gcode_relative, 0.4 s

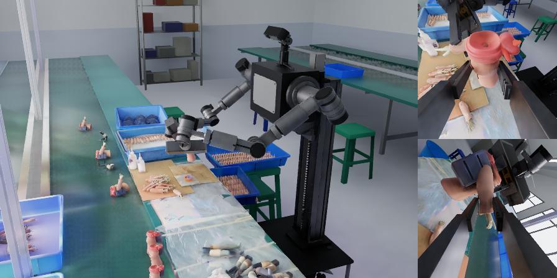R 474 -27 206, 11 99 -11, 48 4 88, 19. L 457 23 201, -32 -80 -50, -94 34 5, 32. Camera 943 1614 869, -32 -88 -34, -94 34 0

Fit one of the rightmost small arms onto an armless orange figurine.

T1 G91 G1 X2.5 Y4.4 Z-1.4 A-0.2 B-0.8 C0.6 S0.0
T2 G91 G1 X0.2 Y0.0 Z0.4 A0.0 B0.1 C0.1 S0.0
